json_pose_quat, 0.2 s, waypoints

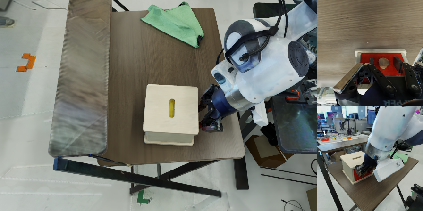R 564 236 54, 44 0 -90, -4 100 -2, 50. Camera 661 558 755, 3 -45 -89, -100 -8 0
{"arm": {"position": [0.564, 0.236, 0.054], "rotation": [0.225, -0.021, 0.974, -0.005], "gripper": 0.050}}

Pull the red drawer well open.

{"arm": {"position": [0.567, 0.236, 0.054], "rotation": [0.221, -0.015, 0.975, 0.001]}}
